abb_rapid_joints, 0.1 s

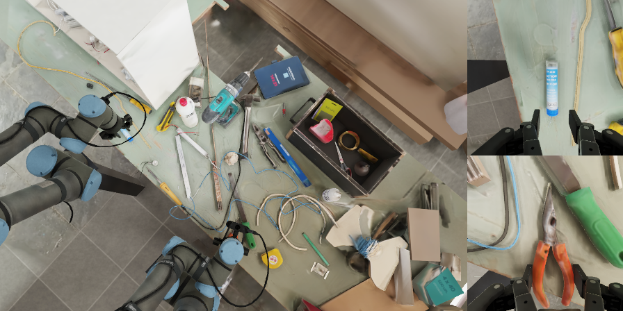R joints -82 -71 -158 -43 90 -16, 230 -407 13, 0 0 -100, 41 -91 0, 57. L joints -76 -64 -149 -59 89 -66, 264 230 74, 0 0 -100, 98 -18 0, 42. Camera 324 -338 1374, 13 12 -98, 68 -74 0
T_ROB_R: MoveAbsJ [-81.9,-70.7,-157.8,-43.0,90.4,-16.2], vmax, fine, tool0;
T_ROB_R: g_MoveTo 56.9;
T_ROB_L: MoveAbsJ [-76.0,-64.2,-148.9,-58.5,89.2,-66.1], vmax, fine, tool0;
T_ROB_L: g_MoveTo 42.3;

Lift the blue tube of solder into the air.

T_ROB_R: MoveAbsJ [-82.1,-70.3,-157.7,-43.6,90.5,-16.4], vmax, fine, tool0;
T_ROB_R: g_MoveTo 17.1;
T_ROB_L: g_MoveTo 42.1;
